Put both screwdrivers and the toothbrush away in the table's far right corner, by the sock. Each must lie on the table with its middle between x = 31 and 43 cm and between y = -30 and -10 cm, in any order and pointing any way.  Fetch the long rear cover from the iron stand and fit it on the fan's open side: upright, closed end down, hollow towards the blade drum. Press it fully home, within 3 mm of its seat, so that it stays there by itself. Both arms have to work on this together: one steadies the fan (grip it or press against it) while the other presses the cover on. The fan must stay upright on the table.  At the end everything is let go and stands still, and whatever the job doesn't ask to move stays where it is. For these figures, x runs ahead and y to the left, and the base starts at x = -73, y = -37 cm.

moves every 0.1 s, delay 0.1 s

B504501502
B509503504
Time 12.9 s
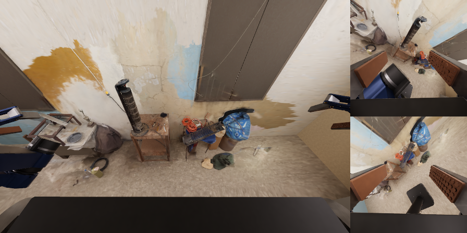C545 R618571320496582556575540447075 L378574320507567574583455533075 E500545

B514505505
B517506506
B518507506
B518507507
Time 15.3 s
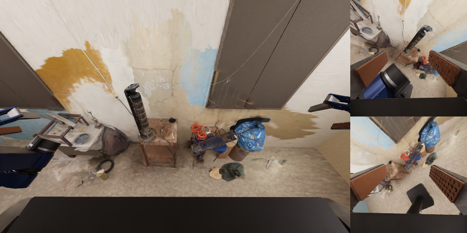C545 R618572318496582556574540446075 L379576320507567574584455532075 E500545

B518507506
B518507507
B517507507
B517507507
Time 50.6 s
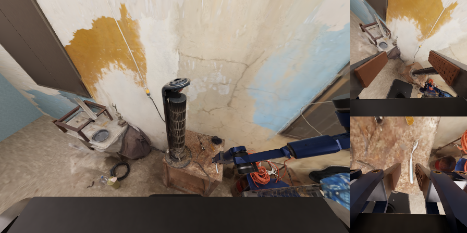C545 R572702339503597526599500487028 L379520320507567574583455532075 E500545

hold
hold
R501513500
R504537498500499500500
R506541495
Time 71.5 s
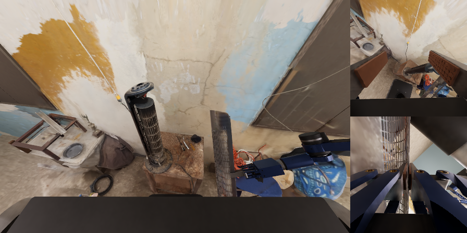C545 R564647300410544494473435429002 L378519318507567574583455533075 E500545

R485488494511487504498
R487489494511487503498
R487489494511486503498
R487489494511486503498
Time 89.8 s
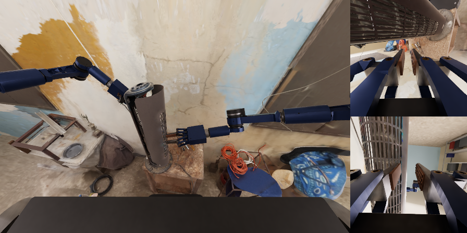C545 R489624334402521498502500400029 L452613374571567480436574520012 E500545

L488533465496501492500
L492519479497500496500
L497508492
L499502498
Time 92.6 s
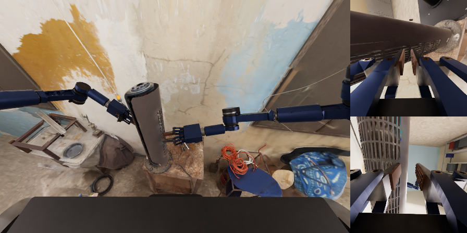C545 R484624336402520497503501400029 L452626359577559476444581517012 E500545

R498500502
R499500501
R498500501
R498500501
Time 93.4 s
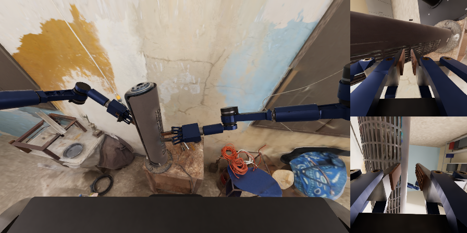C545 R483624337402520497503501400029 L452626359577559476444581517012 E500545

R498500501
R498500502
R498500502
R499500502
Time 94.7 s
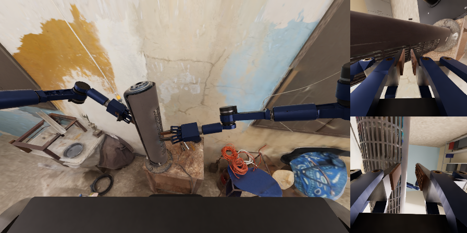C545 R482623338402520497504501400028 L451626360577560477443580518012 E500545

L502500498
R504499499 L501500498
R508497496
R507499497
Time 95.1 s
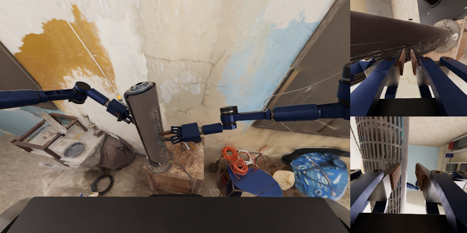C545 R483623337402521497503500400028 L452626359577559477443580518012 E500545

R503500500
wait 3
R499501500
R498501501
R498500501
R498500501
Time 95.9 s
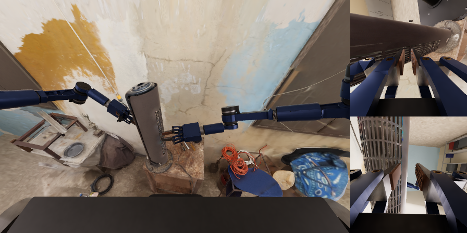C545 R484623337402521498503501400028 L452626359577559476444581518012 E500545

hold
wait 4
R499500501
R498500501
R498500501
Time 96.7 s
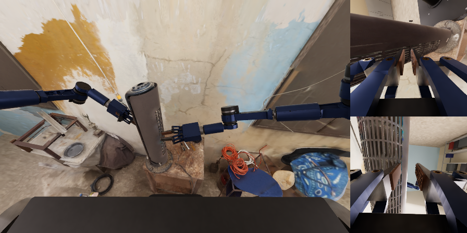C545 R483623337402521497503501400028 L452626359577559476444581518012 E500545

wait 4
R499500501
R498500501
R498500501
hold
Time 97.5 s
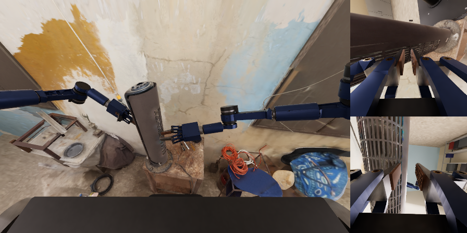C545 R483623338402520497503501400028 L452626360577559477443581518012 E500545

hold
hold
hold
hold
R499500501
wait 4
R499500500
R498499499
R498499499 L501500498
L501500498
hold
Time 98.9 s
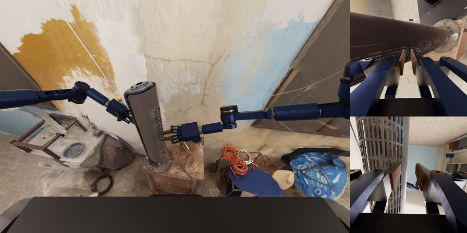C545 R482622337402521497503501400028 L451626360577560477443580518012 E500545

hold
L501500498
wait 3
L502500499
hold
R499500501
R498500501 L501500498
hold
L501500498
L502500498
L502500499
hold
L501500498
L501500498
L502500498
L502500498
R498500501 L501500498
L501501498
L502500498
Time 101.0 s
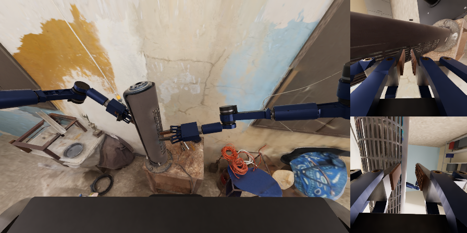C545 R481622337402521497503501400028 L451626360577560478443580518012 E500545

R500500500 L502500498 B500500500
L502500498 B500500500
R504501498 L502500498
R508502496 L502500498
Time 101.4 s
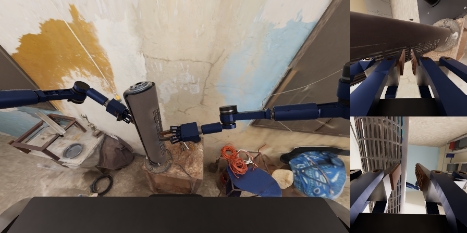C545 R481623337402521497503500400028 L451626360577560477443580518012 E500545

R506502498 L502500498
R501501498
hold
hold
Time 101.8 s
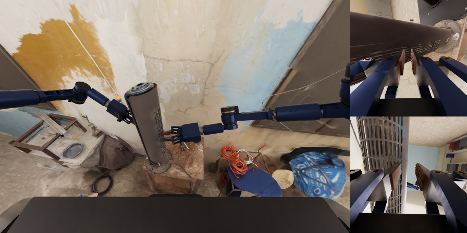C545 R483623337402521498503501400028 L452626359577559477443580518012 E500545

hold
L499500500
L497499501
L496498502
L495498503
L491494500500496500500
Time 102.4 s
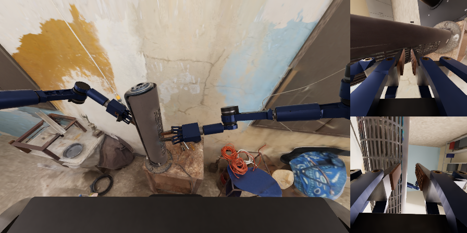C545 R483623337402521498503501400028 L451625359577559476444581517012 E500545

L487489496500492500500
L488491493500493500500
L492494492500496500500
L494495491500497500500
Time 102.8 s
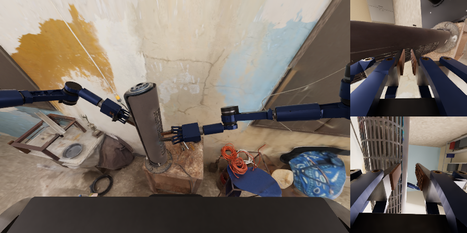C545 R483623337402521498503501400028 L447621357579559482443581513012 E500545

L495495491501497500500
L495494491500497500500
L495494492500496500500
L496495490500497500500
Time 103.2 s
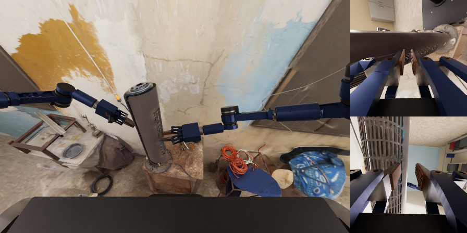C545 R483623337402521498503501400028 L445619353580559486442581510012 E500545

L497494487500497500500
L498496493
L497497493500498500500
L497495490500497500500
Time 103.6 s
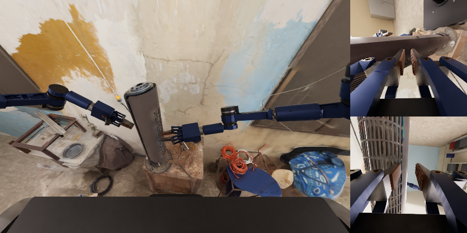C545 R483623337402521498503501400028 L444616349580559490442581508012 E500545

L498496492
L498496493500498500500
L497495490
L497497493500498500500
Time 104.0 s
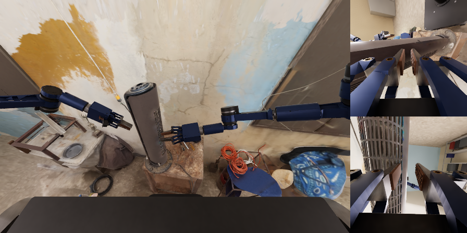C545 R483623337402521498503501400028 L443614345581559492442581506012 E500545

L499497494
L500495491500498500500
L499495491
L499495490500498500500
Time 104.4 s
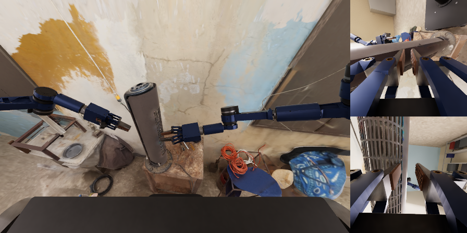C545 R483623337402521498503501400028 L443613342581559495442581504012 E500545

L500495490500497500500
L500495490
L499497495500499500500
L499497495500498500500
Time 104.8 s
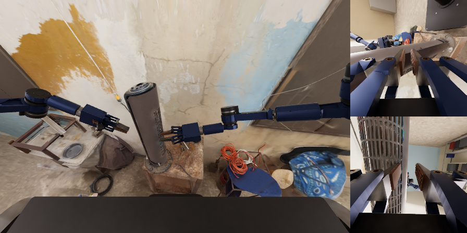C545 R483623337402521498503501400028 L443610338581558497442581503012 E500545

L500496493
L500497494500499500500
L500496494500498500500
L501494491500497500500
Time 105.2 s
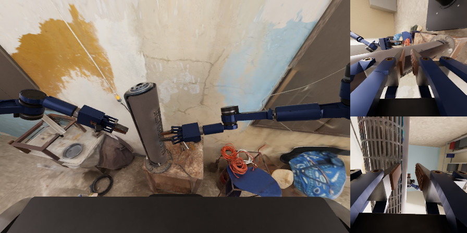C545 R483623337402521498503501400028 L443609335581558499442581501012 E500545

L502494490
L502494490500498500500
L502493490500497500500
L501493490500497500500
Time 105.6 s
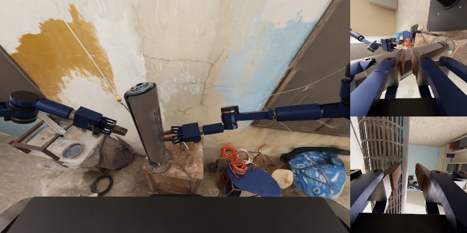C545 R483623337402521498503501400028 L444606331581558502442581499012 E500545

L501497495
L500500499
hold
hold
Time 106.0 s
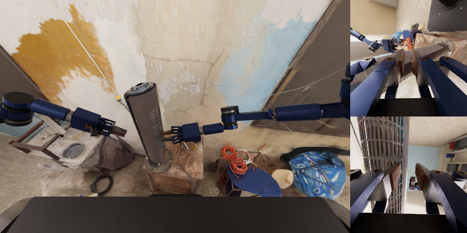C545 R483623337402521498503501400028 L444605329581558503442581498012 E500545

L501498500501500501500
L505490500502501501500
L511480500504503500500
L515472500506504501500
L518466499508504501500
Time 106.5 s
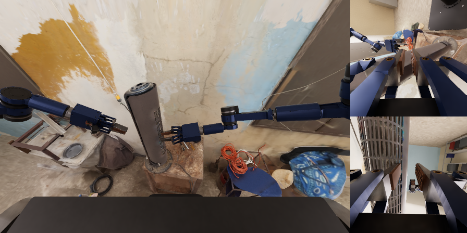C545 R483623337402521498503501400028 L447599329581559504441581501012 E500545

L519460498511504502500
L519457496512503503500
L519454495513503502500
L518452494514503502500
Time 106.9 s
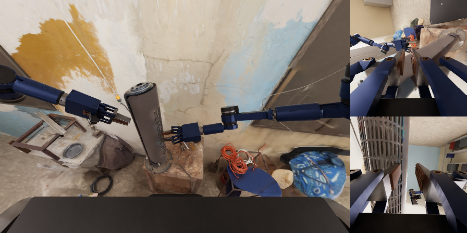C545 R483623337402521498503501400028 L455582327579561509439577516012 E500545

L515454494516501503500
L513455494517499502500
L511455494517498501500
L509458494516498500500
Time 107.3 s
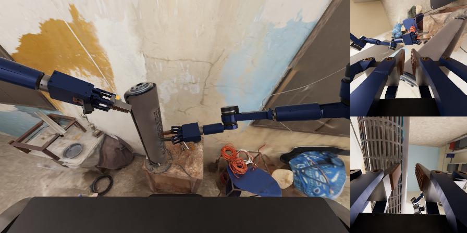C545 R483623337402521498503501400028 L461563324577560523436570532012 E500545

L508460494516497499500
L506463495515496499500
L505466496513497498500
L503473496510498498500
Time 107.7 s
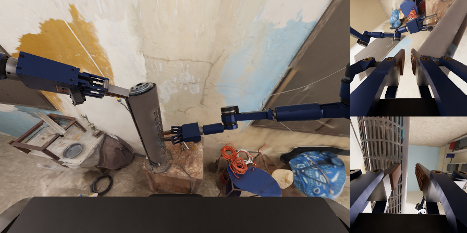C545 R483623337402521498503501400028 L464547322576552539435562543012 E500545

L502481497508498499500
L501488498505499499500
L500496499
hold
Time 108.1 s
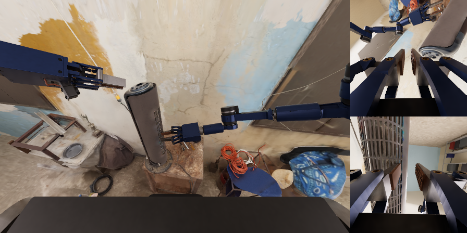C545 R483623337402521498503501400028 L465539321575547546435559547012 E500545

hold
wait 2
R502498498
R505496497
R510491496
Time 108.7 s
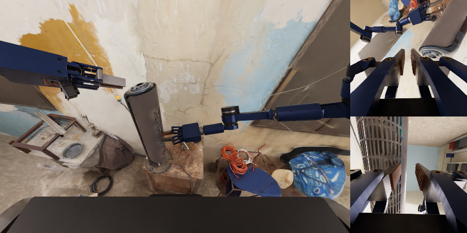C545 R483622336402520497503501400028 L465539321575547546435559547012 E500545

R514486494
R518478492
R520472491
R519470493
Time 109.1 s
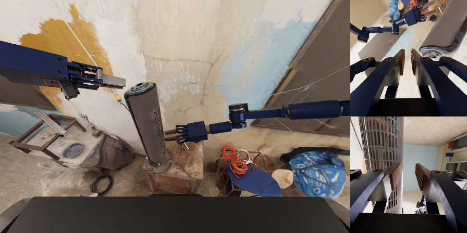C545 R490614332402520497503500400028 L465539321575547546435559547012 E500545

R517471494
R509484498
R502497501
hold
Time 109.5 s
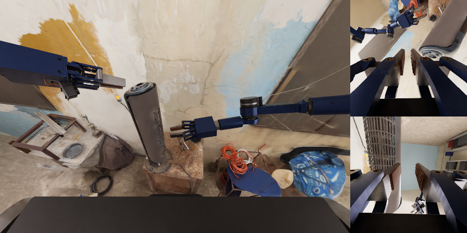C545 R495605330402520497503500400028 L465539321575547546435559547012 E500545

hold
hold
hold
hold
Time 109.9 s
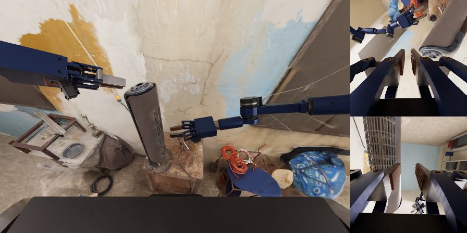C545 R495605330402520497503500400028 L465539321575547546435559547012 E500545

hold
hold
hold
hold
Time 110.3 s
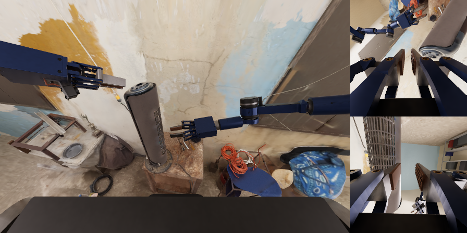C545 R495605330402520497503500400028 L465539321575547546435559547012 E500545

hold
hold
hold
hold
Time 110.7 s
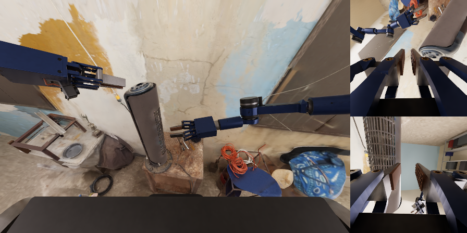C545 R495605330402520497503500400028 L465539321575547546435559547012 E500545

done
